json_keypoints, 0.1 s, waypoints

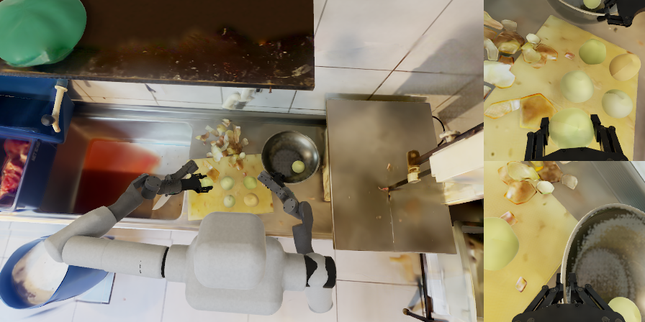R 373 -130 337, 69 31 -66, 68 -59 43, 7. L 319 151 357, 27 -74 -61, -81 -52 27, 56. Camera 44 -17 1550, 30 2 -95, 6 -100 0
{"right": {"points": [291.2, -166.2, 416.0, 364.4, -121.6, 331.0, 382.5, -137.4, 342.4]}, "left": {"points": [285.9, 240.2, 429.7, 288.1, 131.1, 367.0, 349.6, 170.8, 346.2]}}

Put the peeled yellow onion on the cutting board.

{"right": {"points": [292.0, -165.4, 415.8, 367.4, -123.0, 332.1, 381.0, -134.9, 340.6]}, "left": {"points": [278.8, 246.6, 405.9, 301.7, 149.9, 336.4, 329.7, 169.5, 327.3]}}
